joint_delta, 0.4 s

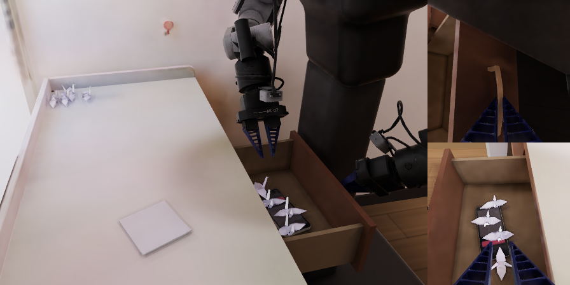R joints -21 -34 60 -117 -42 53 -116, 171 76 13, -1 71 -71, 100 0 -1, 26. L joints 51 30 -25 -91 -32 -31 133, 7 147 -70, 55 -57 -61, -74 0 -67, 9. Camera 478 771 516, -21 -82 -53, -97 24 0

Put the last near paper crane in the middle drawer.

R464449436345455609579501 L500500500500500500500491
